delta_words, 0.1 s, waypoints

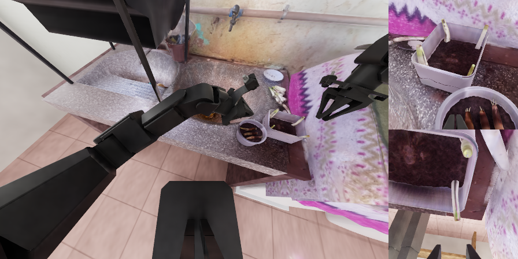R 400 267 203, -24 89 -38, 95 15 -27, 18. L 183 283 224, 93 38 -2, -2 0 -100, 1. Base. Camera 398, 0 87 50, 100 0 0

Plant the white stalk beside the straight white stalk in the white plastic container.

R right 4 up 17 away 1 tipaway 6 cw 1 tipright 4 open 1 L near 1 tipaway 0 open 2 B500500501
